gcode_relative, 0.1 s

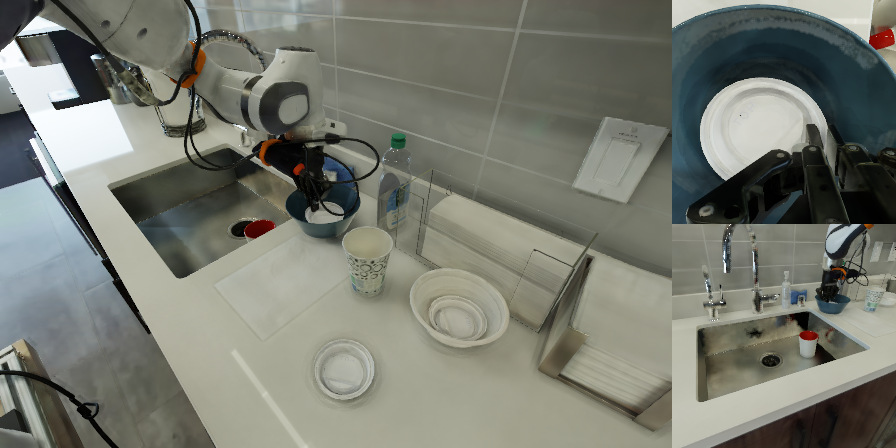R 685 24 40, 1 0 -100, 10 100 0, 10. Camera 237 -467 497, 58 54 -62, 66 -75 -4

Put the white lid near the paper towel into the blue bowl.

G91 G1 X0.5 Y0.4 Z-1.0 A0.0 B0.0 C0.0 S2.8
